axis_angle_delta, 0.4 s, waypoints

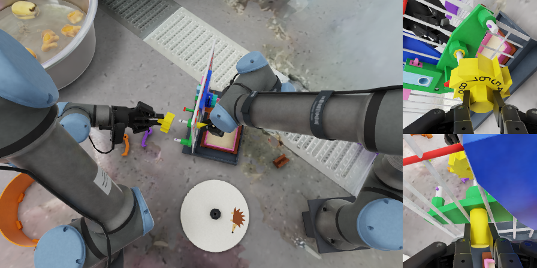R 361 19 175, 4 72 -69, 92 -30 -26, 21. L 401 181 164, 5 -92 -39, -39 34 -85, 27. Camera 43 84 973, 34 -6 -94, -8 -100 3

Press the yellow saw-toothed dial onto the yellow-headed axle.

right position: 0.1 0.3 0.1; rotation: 0.71 -0.68 0.20 0.6; gripper: 0.0
left position: 0.5 -1.3 0.6; rotation: -0.36 0.79 0.49 16.5; gripper: 0.0
